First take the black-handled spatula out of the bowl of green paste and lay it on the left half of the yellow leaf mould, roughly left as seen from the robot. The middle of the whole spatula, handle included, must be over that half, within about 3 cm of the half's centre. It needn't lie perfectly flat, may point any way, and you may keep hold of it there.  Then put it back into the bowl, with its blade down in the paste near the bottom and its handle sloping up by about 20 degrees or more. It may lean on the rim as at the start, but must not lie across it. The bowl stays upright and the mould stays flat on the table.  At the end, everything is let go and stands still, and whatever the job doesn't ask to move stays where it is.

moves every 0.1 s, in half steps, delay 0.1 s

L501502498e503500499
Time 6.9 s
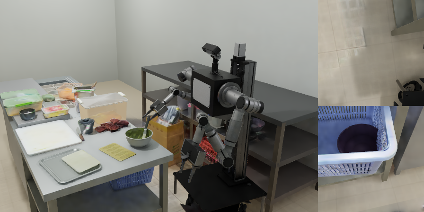C520 R464727797424559472467502594092e577709854 L521729605472595490464500593093e578713618 E500539

R504502495 L501500492499502502500e507500492
R504502495 L505502482499506502500e515500482
R505502498 L508504475497508501500e523498474
R505502498 L510506468496512500500e531496465
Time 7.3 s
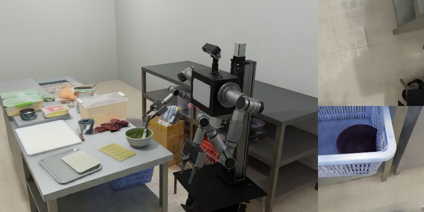C520 R464727797424559472467502594092e577710854 L522730603472596490468501595093e581713615 E500539

R504502495 L513506462496516500500e538494457
R503500497 L517502457496518500500e545490451
L521498452496520500500e551484447
L522494448495522502500e557478441
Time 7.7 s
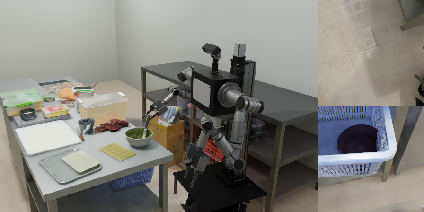C520 R464727797424559472467502594092e577710854 L525731594471595491482504598093e590711605 E500539

L522486448494524504500e564470439
L522478448492528503500e565462437
L522470455492530505500e565454437
L521460457492530505500e569444439
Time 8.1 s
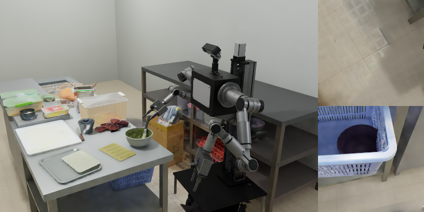C520 R464727797424559472467502594092e577710854 L530728584468595493503509600093e603703592 E500539

L518450464491532507500e566434440
L512440475490536509500e564426445
L509430482488538508500e559416448
L503420493487538510500e552408454
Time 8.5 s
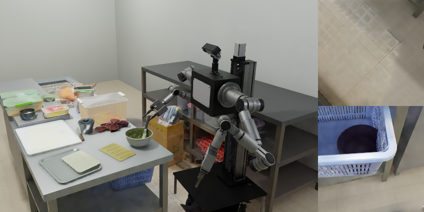C520 R464727797424559472467502594092e577710854 L534716577462592495529517594093e617688579 E500539

L497414507489540511500e548402459
L494412521487542510500e541396466
L490410537487544512500e533394474
L486410553487544510500e524390482
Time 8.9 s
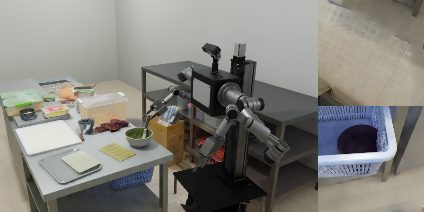C520 R464727797424559472467502594092e577710854 L534698579454589501556527578093e627666571 E500539

L483414566487544510500e512388485
L482418581489546511500e507392494
L484428592491546507500e498394499
L486434602491544507500e490398505
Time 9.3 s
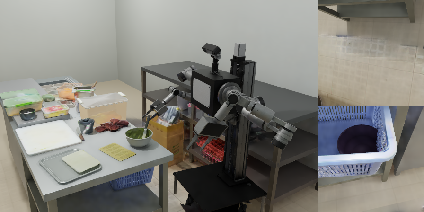C520 R464727797424559472467502594092e577710854 L530680595450586511576538552093e630642569 E500539

L488444609493544506500e486406509
L492450609495542507500e482412514
L497460608496538505500e478422517
L501468608499536504500e475428520
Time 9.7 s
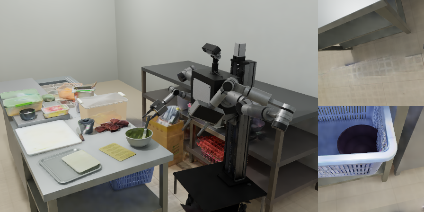C520 R464727797424559472467502594092e577710854 L528668617452584524587543524093e626622571 E500539

L505476603499534502500e475436520
L510484592500530500500e473444520
L509488581500526500500e476456518
L509492570500520500500e478464517
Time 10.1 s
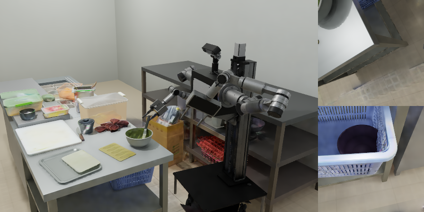C520 R464727797424559472467502594092e577710854 L529663638458584535590544502093e621609575 E500539

L509496555501516503500e486474514
L507496537501512503500e490482509
L507498522500508500500e492490505
L503500510e495498502
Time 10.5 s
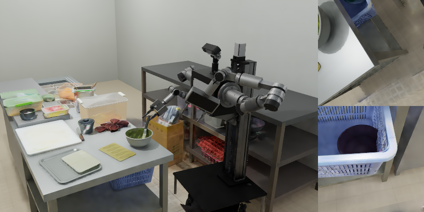C520 R464727797424559472467502594092e577710854 L531662648462584539589544492093e618603578 E500539

hold
hold
hold
hold
hold
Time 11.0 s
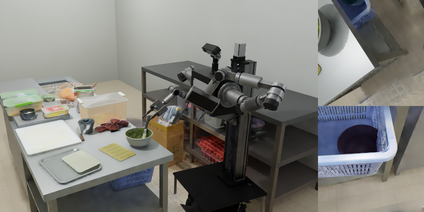C520 R464727797424559472467502594092e577710854 L531662649462584540589544491093e617602578 E500539

B505498494
B509496489
B513493486
B516492484
B516491483
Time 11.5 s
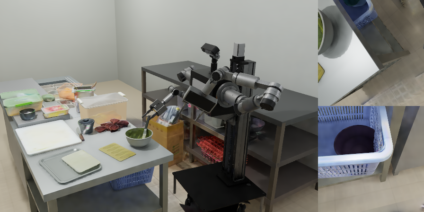C520 R463727799424559473468502595092e577710854 L527662650463584540589544490093e612602578 E500539

B516491483
B516491483
B516491483
B516491483
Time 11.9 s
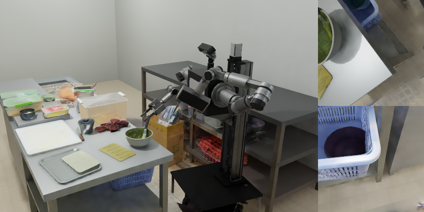C520 R460727804423559476472502596092e576710856 L519662653464584542589544487093e602602578 E500539

B516491483
B516491483
B516491483
B516491483
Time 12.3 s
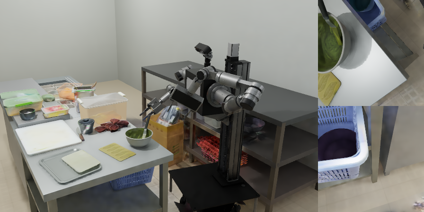C520 R457727810422559479475502597092e575710857 L511662657466584543588544484093e591602579 E500539

B516491484
B516491483
B516492483
B516492483
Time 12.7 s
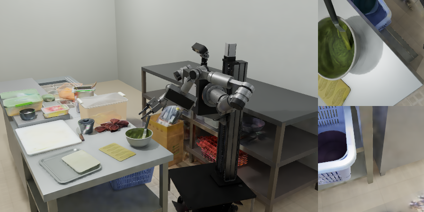C520 R455727815421559481478502598092e574710858 L504662660467584544587544481093e581602580 E500539

B516492483
B516491483
B516491483
B516491483
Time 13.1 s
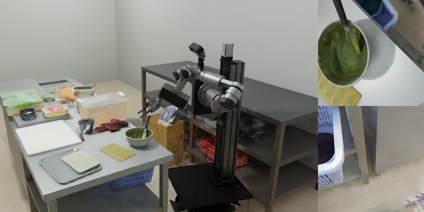C520 R452727820421559484482502598092e573710859 L496662664469584545587544478093e571602581 E500539

B516491483
B516491483
B517491483
B517491484
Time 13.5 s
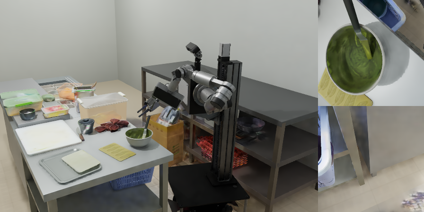C520 R450727826420559487485502599092e572710861 L489662668470584546586544475093e561602582 E500539

B512494488
B508496493
hold
hold
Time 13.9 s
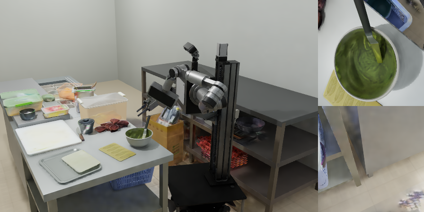C520 R449727830420559489487502599092e571710862 L483662671471584547585544473093e553602584 E500539

hold
hold
L496504499499498496500e491492507
L484512501496496485500e466472523
L468522507492494472500e432456546
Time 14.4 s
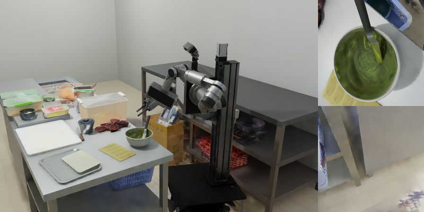C520 R449727830420559489487502599092e571710862 L482663671473585546587542473093e550601586 E500539

L462536520490496464500e400450567
L462550538488498460500e379460584
L465556555490500462500e374478591
L478560563493504467500e385498589
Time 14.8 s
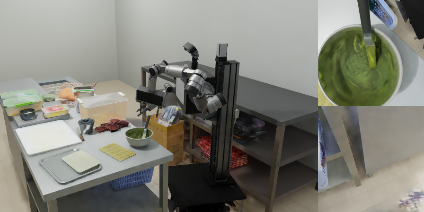C520 R449727830420559489487502599092e571710862 L473670677495592539595516474093e530593600 E500539

L486552561494506473500e407510576
L495534542497504481500e442512550
L499514516499502494500e479506519
L502504502
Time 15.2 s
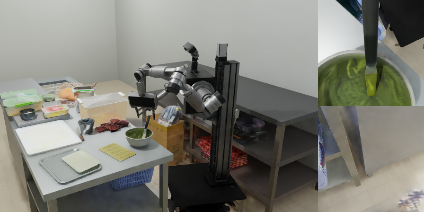C520 R449727830420559489488502599092e572710862 L471679688512592536596499471093e512593614 E500539

hold
hold
hold
L502508502500498500491
L501516504500498500491
